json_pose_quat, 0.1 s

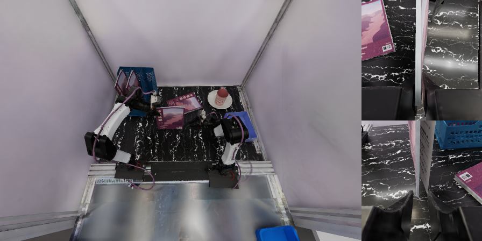R 289 -68 108, 8 100 -3, 100 -8 -2, 23. L 281 126 237, 14 -84 -53, -98 -18 2, 6. Camera -189 -31 975, 50 2 -86, 5 -100 1
{"right": {"position": [0.289, -0.068, 0.108], "rotation": [0.478, -0.532, -0.482, -0.507], "gripper": 0.023}, "left": {"position": [0.281, 0.126, 0.237], "rotation": [0.320, 0.675, -0.555, 0.367], "gripper": 0.006}}

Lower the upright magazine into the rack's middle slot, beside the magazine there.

{"right": {"position": [0.280, -0.069, 0.106], "rotation": [0.484, -0.534, -0.485, -0.495]}, "left": {"position": [0.278, 0.149, 0.275], "rotation": [0.293, 0.714, -0.496, 0.398], "gripper": 0.000}}
